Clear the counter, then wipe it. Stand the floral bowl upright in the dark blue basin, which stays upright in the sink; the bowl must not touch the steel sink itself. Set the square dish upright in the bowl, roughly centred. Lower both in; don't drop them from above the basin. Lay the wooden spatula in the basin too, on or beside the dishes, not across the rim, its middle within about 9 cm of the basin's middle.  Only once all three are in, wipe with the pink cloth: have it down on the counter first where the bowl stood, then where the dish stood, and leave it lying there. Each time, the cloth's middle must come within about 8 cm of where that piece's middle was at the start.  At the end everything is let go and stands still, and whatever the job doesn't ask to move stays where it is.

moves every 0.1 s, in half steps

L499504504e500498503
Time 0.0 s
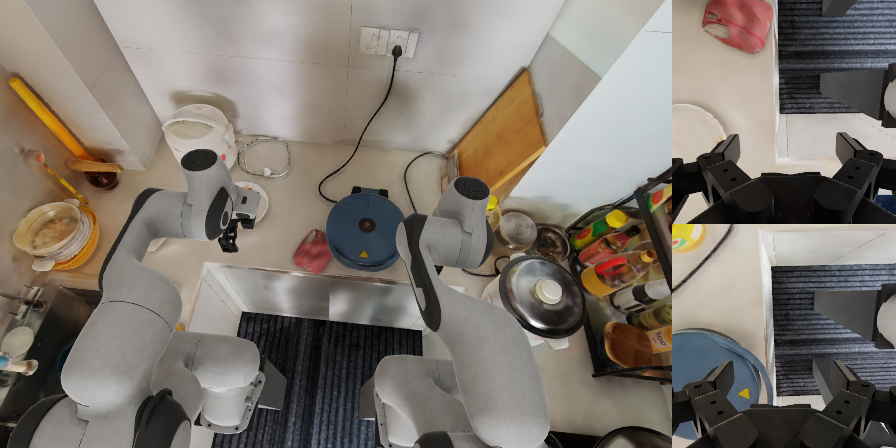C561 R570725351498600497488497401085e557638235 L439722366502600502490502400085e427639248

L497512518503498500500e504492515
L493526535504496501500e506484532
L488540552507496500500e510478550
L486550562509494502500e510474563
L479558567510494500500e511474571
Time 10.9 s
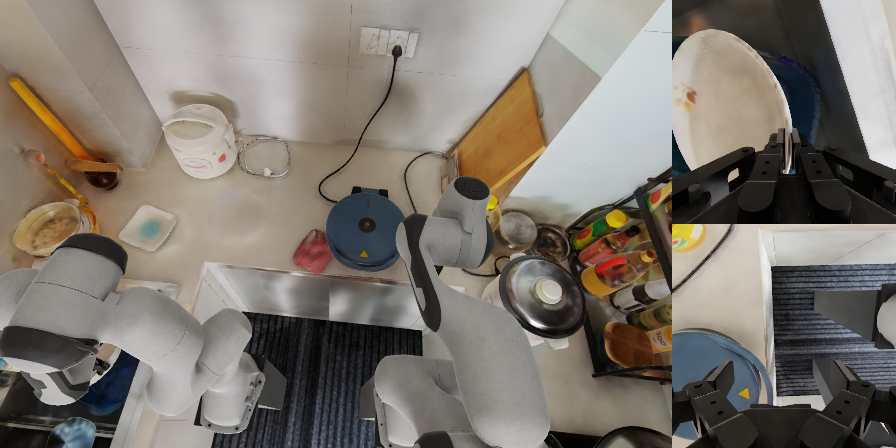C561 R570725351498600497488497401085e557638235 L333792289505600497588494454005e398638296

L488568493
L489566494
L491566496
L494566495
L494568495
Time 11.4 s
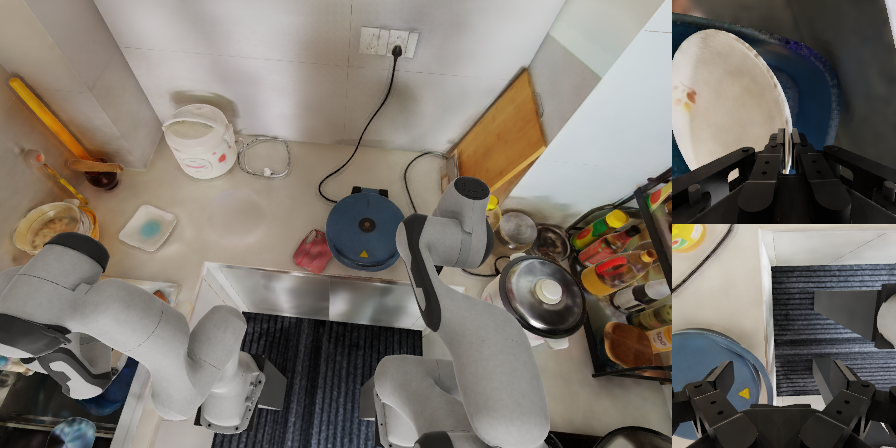C561 R570725351498600497488497401085e557638235 L331810287505600497588494454005e381650302

L496568499
L499568502
L506560499
L511554496
L516550495501498498494
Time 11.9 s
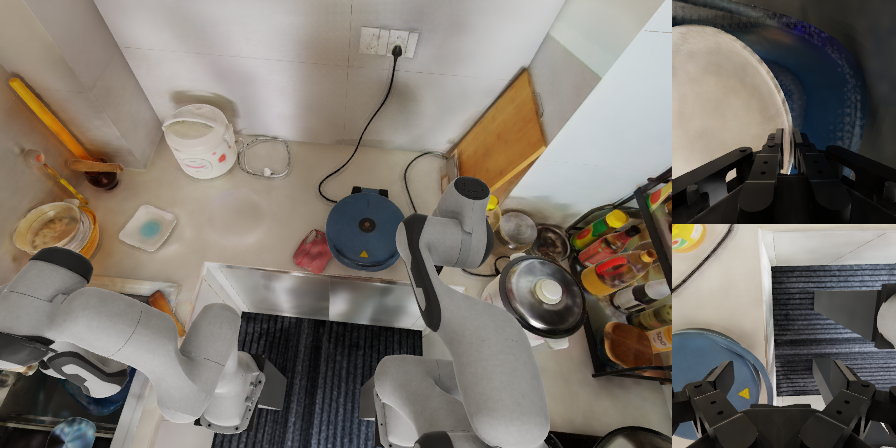C561 R570725351498600497488497401085e557638235 L332825286505600497589494454008e369661299

L515544496501498498492
L511530498501500498491
L507524500501500498491
L506524502500500500490
L507526500
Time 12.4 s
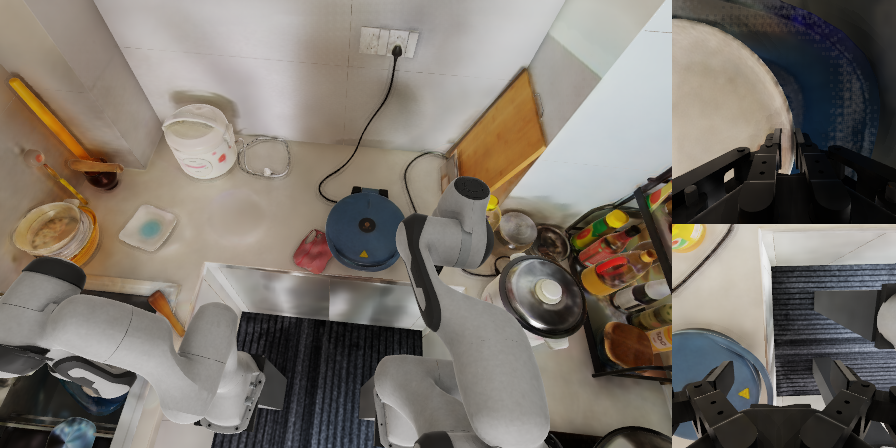C561 R570725351498600497488497401085e557638235 L333831286504600497589495454011e364667297

L508520499
L506514502
L506516502
L507520500
L507522500
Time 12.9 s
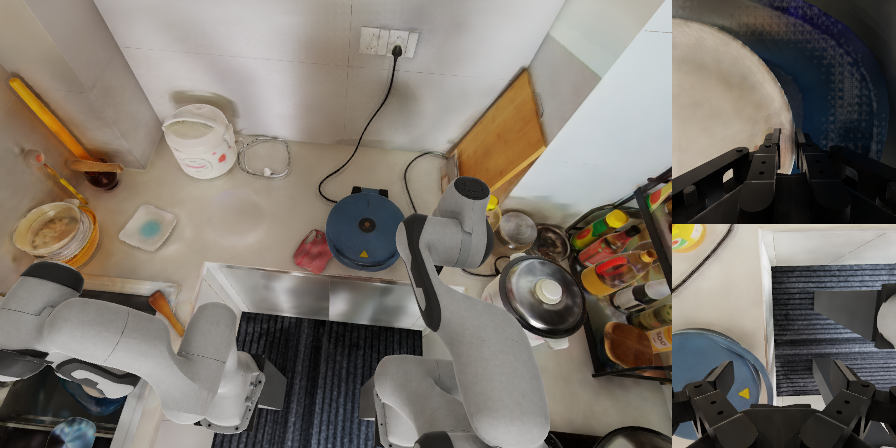C561 R570725351498600497488497401085e557638235 L334834285504600497589495454012e362670296

L506516499
L504510501
L506506502
L506506502
L506506502
L506506502
L506504502
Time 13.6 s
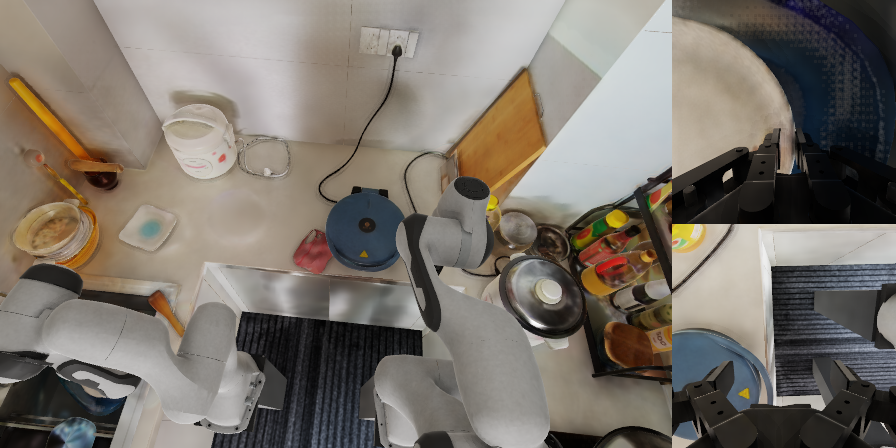C561 R570725351498600497488497401085e557638235 L334836285504600497589495454012e361671295

L506502502
L506502502
L504502501
hold
hold
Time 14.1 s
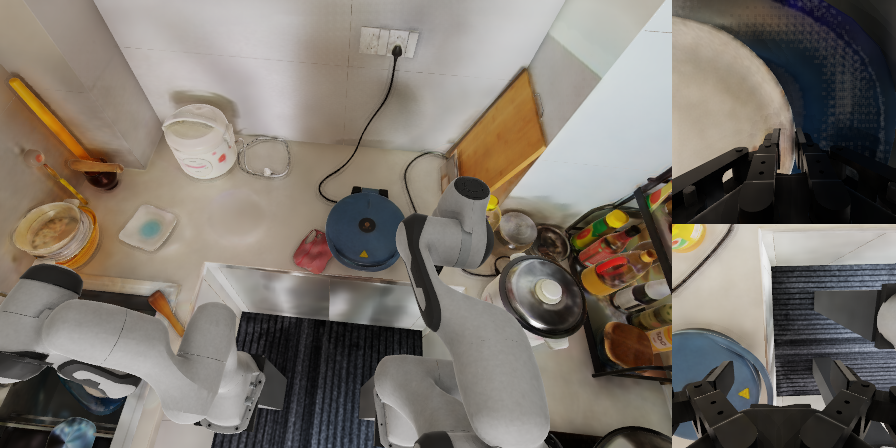C561 R570725351498600497488497401085e557638235 L334836285505600497589495454012e361671295

L501498498500500497514
L501498498500500497512
L500484500500500500511
L498470499499500502508
L494446498
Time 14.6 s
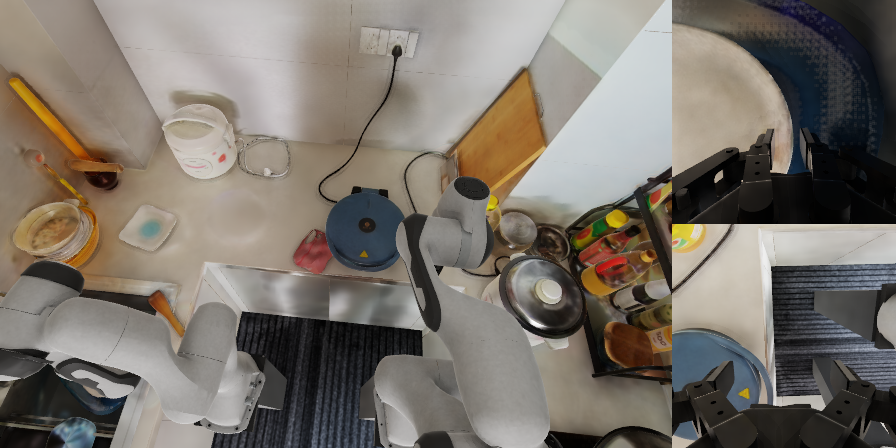C561 R570725351498600497488497401085e557638235 L335833285506600497589494454024e364668296

L496434499
L495416506
L497404508
L495398516
L496398522
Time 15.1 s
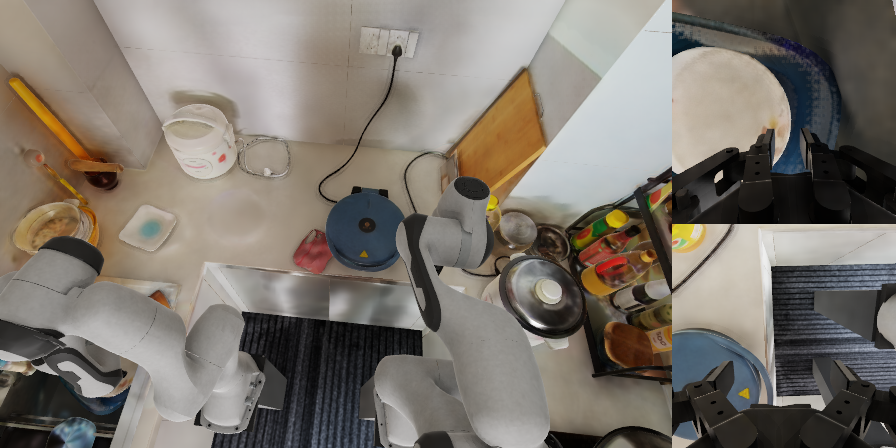C561 R570725351498600497488497401085e557638235 L334810288505600497588494454024e381650301

L497404528500500500507
L495404534500500500507
L493408542500498500507
L491414548
L490422556
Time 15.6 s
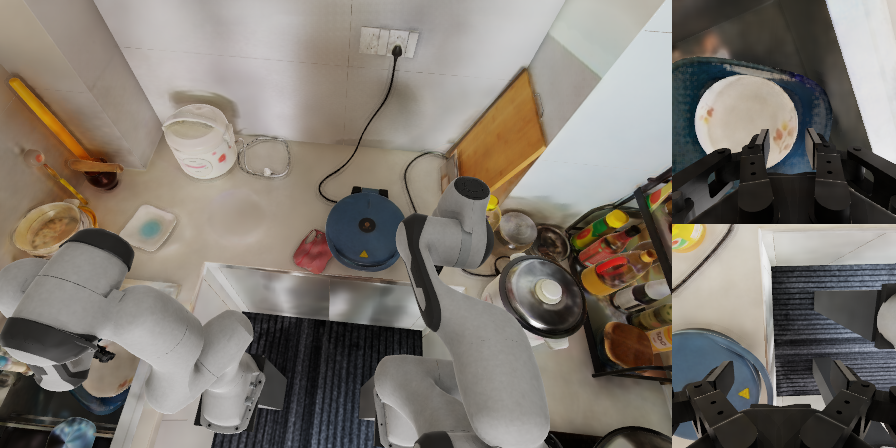C561 R570725351498600497488497401085e557638235 L332787300505600498588494454033e401637297

L490426560
L493456535
L497486508
L498506489
L496500499
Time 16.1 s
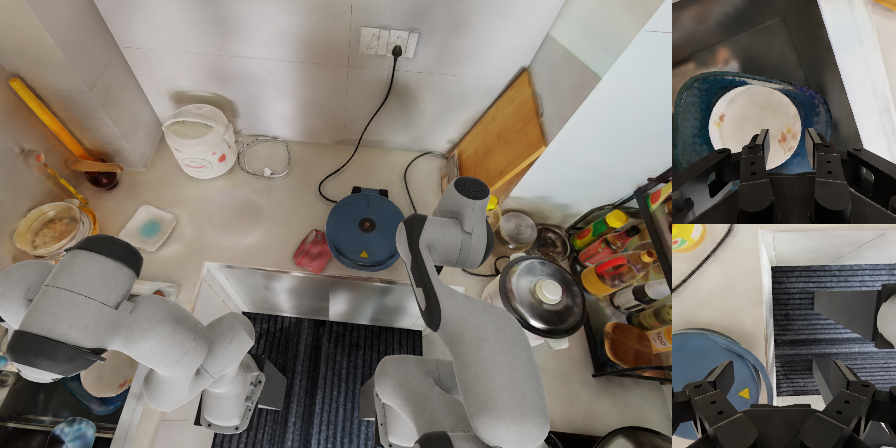C561 R570725351498600497488497401085e557638235 L332781305506600497589493454033e407634293

L495496504
L496496502
hold
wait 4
L498500503500502500500e500500500
L494498511500508500500e499502504
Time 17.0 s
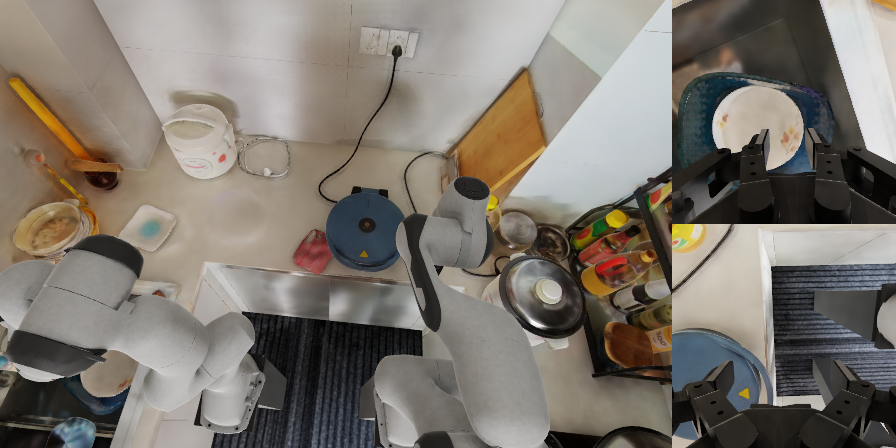C561 R570725351498600497488497401085e557638235 L331780306505600498588494453033e407634294

L489498522502516501500e496502509
L482498534503524502500e491504516
L478500546504530501500e487508520
L473500555506534502500e483510525
L474500563507540500500e482510524
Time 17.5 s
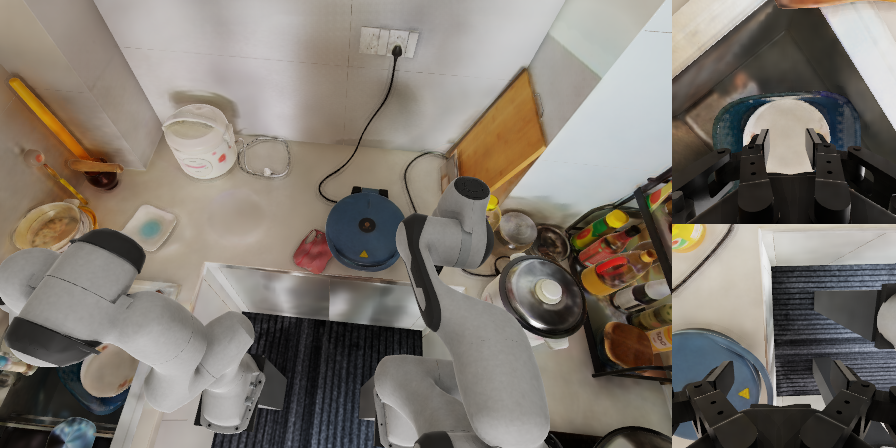C561 R570725351498600497488497401085e557638235 L326779318503600500572498430033e405636298

L478500576509544502500e482512524
L479500584512548501500e479512524
L481502591513550502500e478514526
L487504596514550501500e476516525
L493504602514550501500e476516525
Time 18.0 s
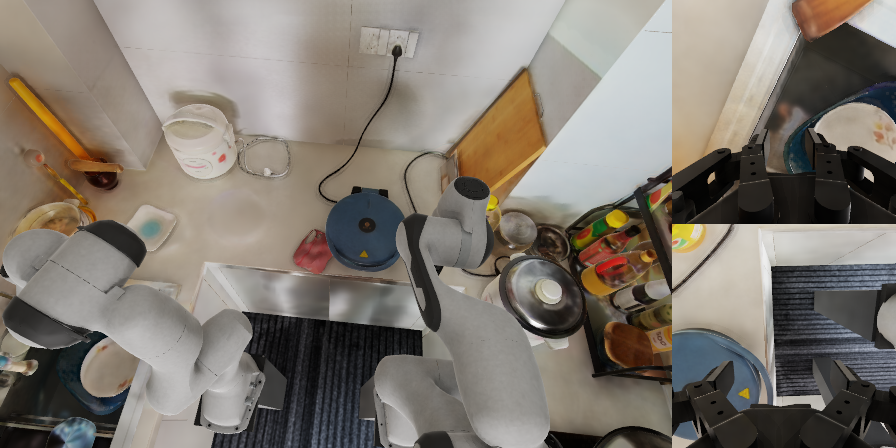C561 R570725351498600497488497401085e557638235 L322778339503600509537507407033e401638303

L497502606517550501500e476516522
L501500604519550502500e478516519
L507498600520546503500e478514516
L510498596519542502500e479514514
L513496592519540502500e480514513
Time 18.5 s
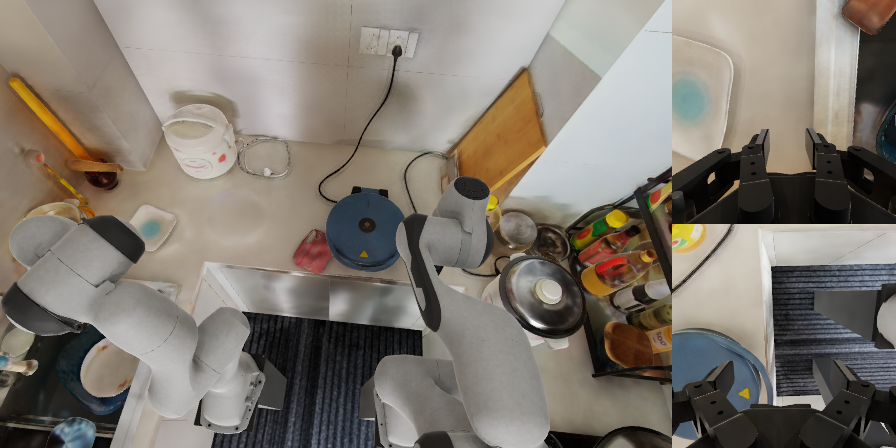C561 R570725351498600497488497401085e557638235 L324777369509597523488524404033e396642308

L513496582518536503500e482514511
L512494570516528502500e485510506
L510496553513522502500e486508505
L505496539510516503500e489508504
L503498522506510502500e493504502
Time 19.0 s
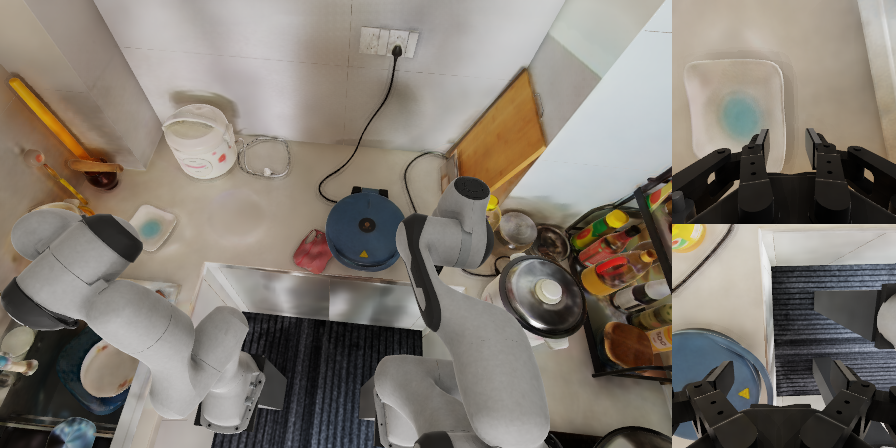C561 R570725351498600497488497401085e557638235 L327775384513594532467534412033e393644310

L501502508e496502499
hold
L497504500
hold
hold
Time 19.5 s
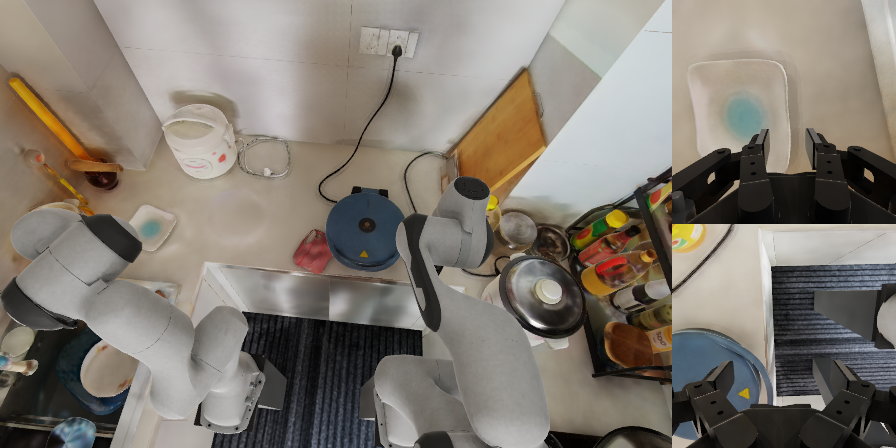C561 R570725351498600497488497401085e557638235 L327775385513594533465535413033e393645310

hold
hold
hold
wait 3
L501524508
L502548517
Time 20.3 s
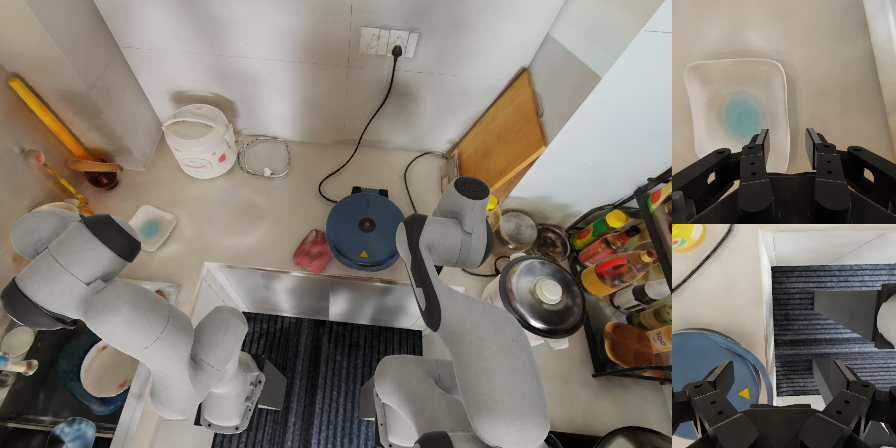C561 R570725351498600497488497401085e557638235 L327778386513594532465535413033e391646311

L505564524
L505560524
L504546521
L502542517
L501524508501498498466
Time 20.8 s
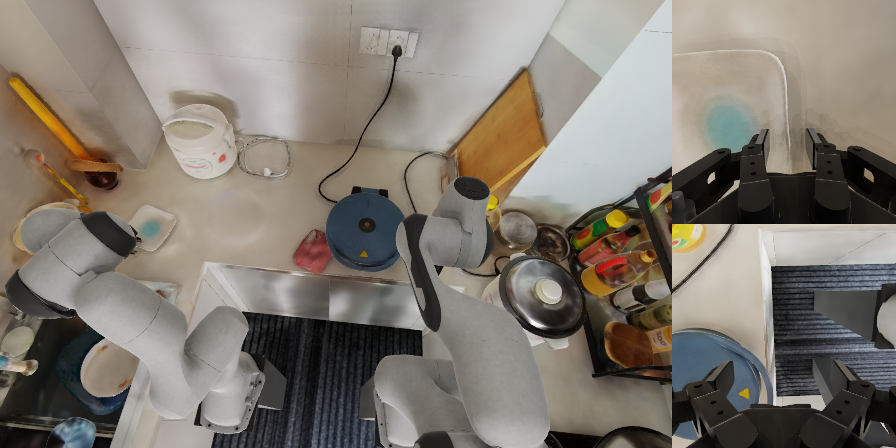C561 R570725351498600497488497401085e557638235 L329793391513594532465535413032e384654317

L500506503501498498466
L500494500500500500470
L501496498500502500479
L502500497500502500487
L502504497500500500488
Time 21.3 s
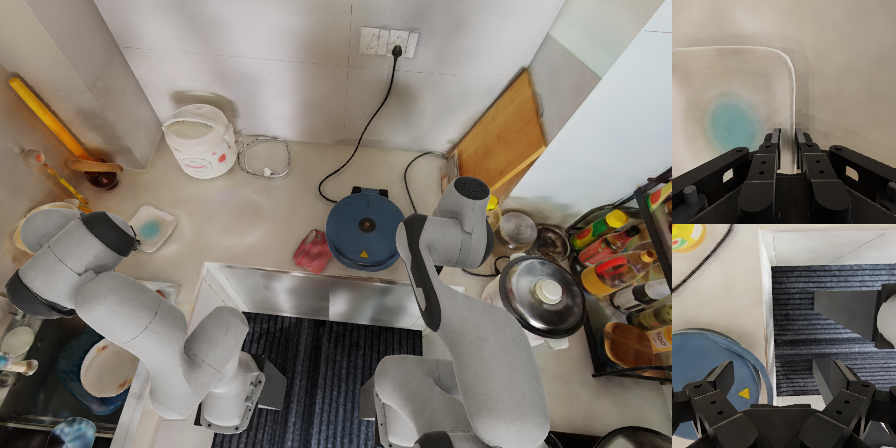C561 R570725351498600497488497401085e557638235 L329792391513593533466535413012e384654317

L502504497500500500488
hold
hold
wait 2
L501476498
L501450498
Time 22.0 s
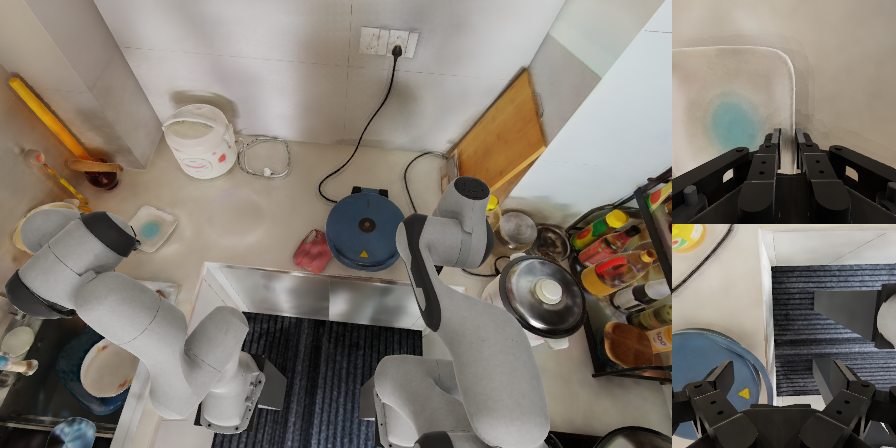C561 R570725351498600497488497401085e557638235 L329790391513593533465536413011e385653316

L501418496
L502408491498500499491
L505416476498500499494
L509418472500498500495
L508448483502498501495
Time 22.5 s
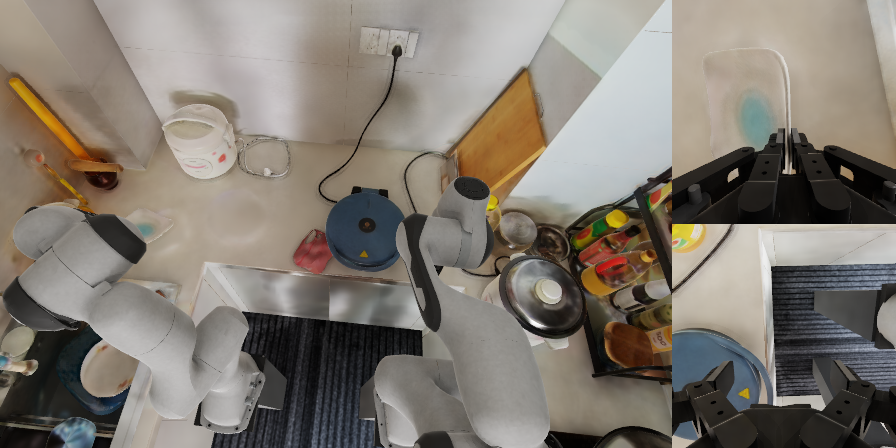C561 R570725351498600497488497401085e557638235 L330771387513594532465535413005e396643310

L502478497
L498502506
L494496508
L497486508
L498488506
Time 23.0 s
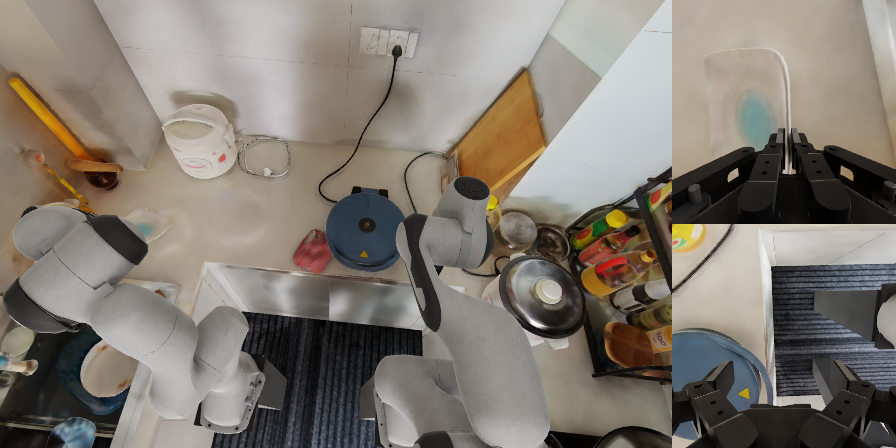C561 R570725351498600497488497401085e557638235 L330769386513594533465535413005e397642309

L500494503
hold
L502498474498492499495
L504498445496482499495
L505498424494480501495
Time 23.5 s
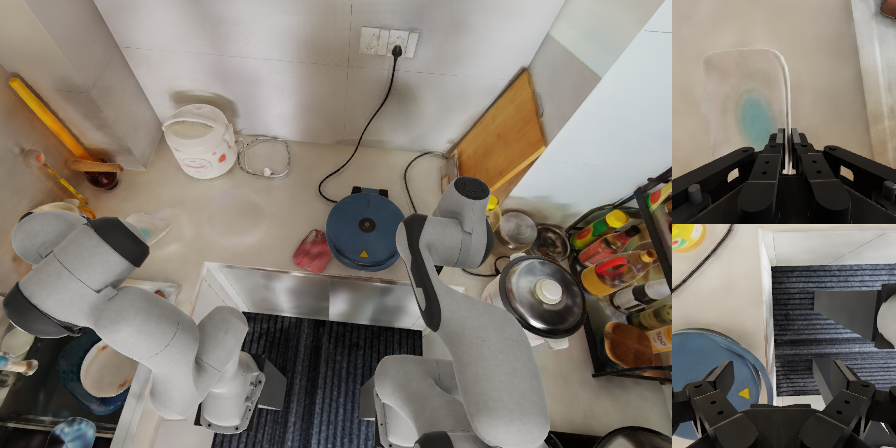C561 R570725351498600497488497401085e557638235 L330769381512594532472534410005e399640307

L506498429494480501495
L506500436496480499495
L504500435496480499495
L505500431496480499495
L505498431496478499495
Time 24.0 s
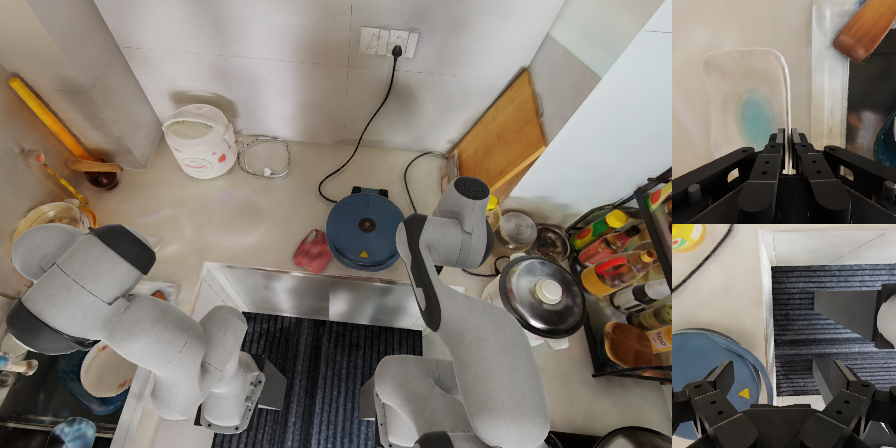C561 R570725351498600497488497401085e557638235 L332769361506595529492530405005e406636300

L504498432494478501495
L504498432494480501495
L504500432494480501495
L502500431494478498495
L500500430493478500495
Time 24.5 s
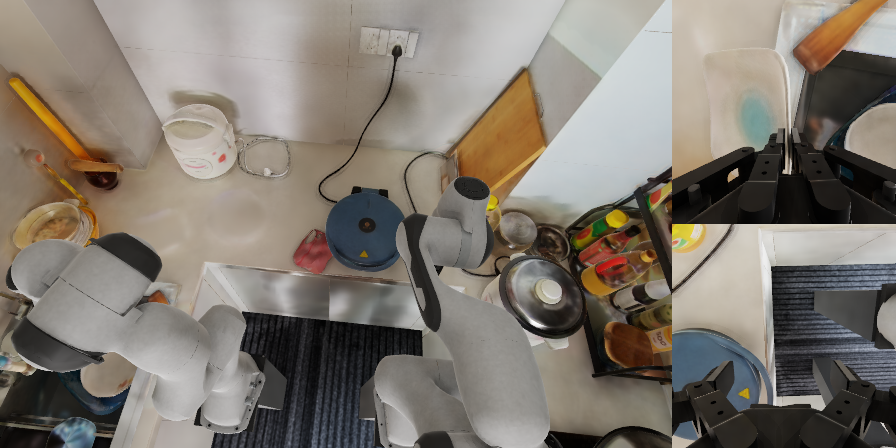C561 R570725351498600497488497401085e557638235 L332769343502597526512525404005e412633294

L499498432493478500495
L501498433494478501495
L501500433496478499495
L499500432494478501495
L498500430493478500495
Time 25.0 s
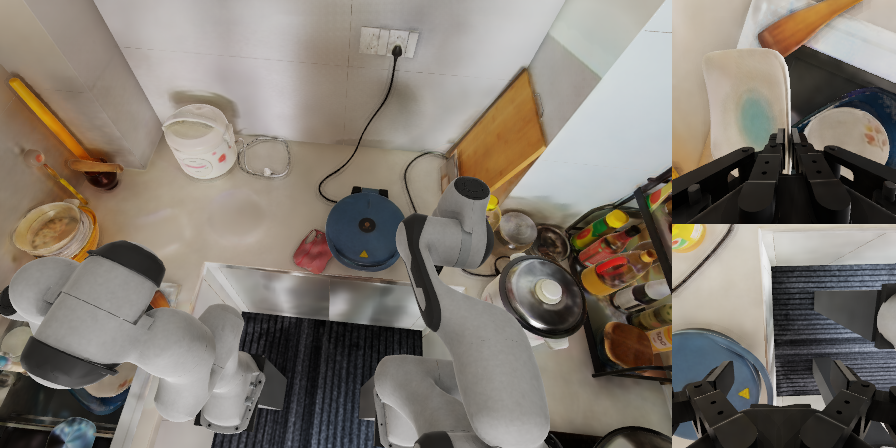C561 R570725351498600497488497401085e557638235 L332769325498598521533520408005e417632289

L499500432493476500495
L496500432494476498495
L496500432493476500495
L496500432493476500495
L496500432493476500495
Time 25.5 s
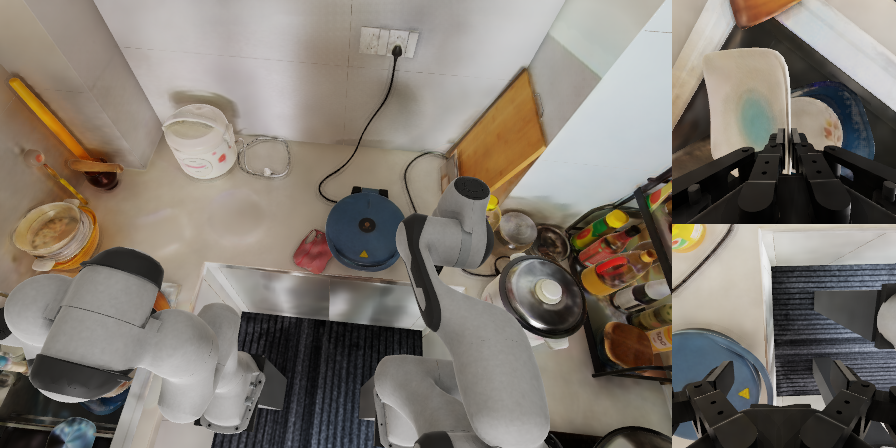C561 R570725351498600497488497401085e557638235 L332770307495599514555515417005e419631286

L495502431493476500495
L492502431493476500495
L494502432493474500495
L493510437493472500495
L492520438491470498495
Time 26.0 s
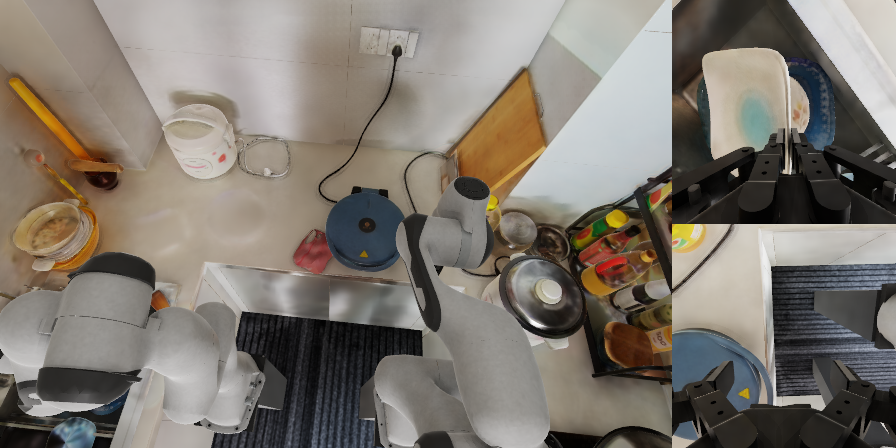C561 R570725351498600497488497401085e557638235 L330771289494600507574509434005e418631284

L494544455494484498495
L493558470
L494568485
L494568491
L494566498
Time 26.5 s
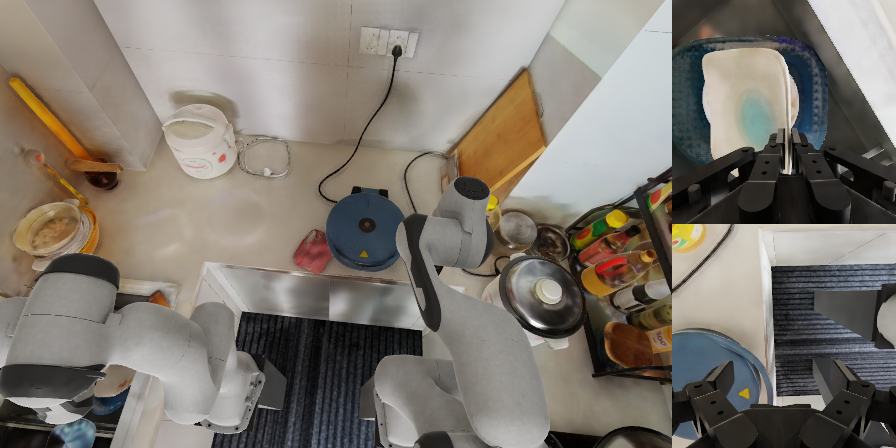C561 R570725351498600497488497401085e557638235 L330787283495600505577507437005e402636285

L494566501
L494568501
L496568499
L496568499
L496566499
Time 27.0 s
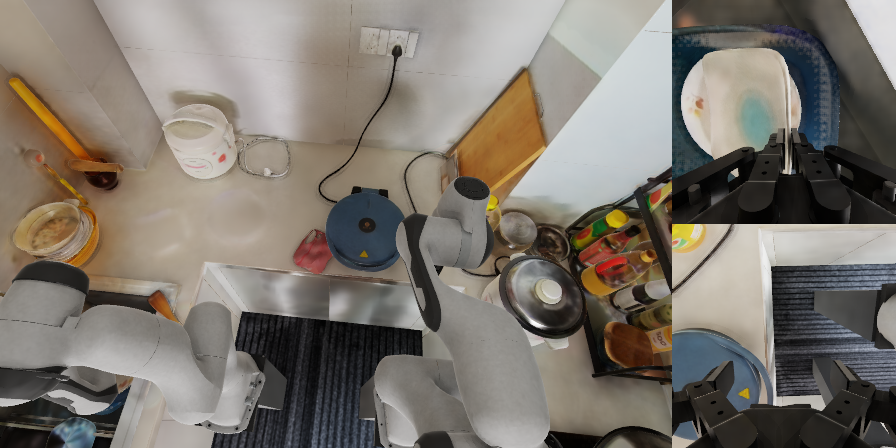C561 R570725351498600497488497401085e557638235 L330805283495600505577507437005e383646285

L496566499
L496568499
L494566501
L496562499
L497534500
